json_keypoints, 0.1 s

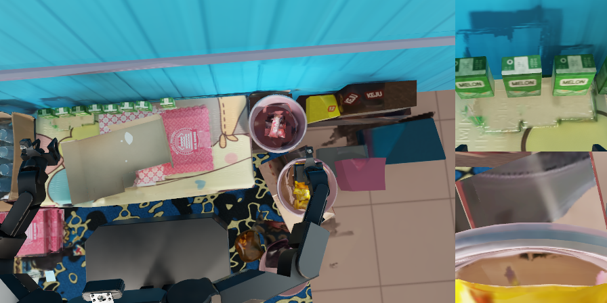R 368 -640 36, 28 1 -96, 2 -100 0, 66. L 534 324 201, 82 0 -57, -1 -100 -1, 59. Camera 342 -328 1377, 9 0 -100, -8 -100 -1
{"right": {"points": [334.9, -640.6, 151.4, 367.4, -597.2, 36.2, 368.8, -682.7, 36.0]}, "left": {"points": [435.9, 324.7, 269.3, 534.0, 285.1, 200.5, 534.7, 363.8, 201.1]}}

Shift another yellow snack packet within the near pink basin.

{"right": {"points": [334.9, -643.5, 144.7, 366.7, -601.0, 29.3, 368.2, -684.7, 29.2]}, "left": {"points": [435.8, 324.7, 269.3, 533.9, 284.4, 200.4, 534.6, 364.4, 201.0]}}
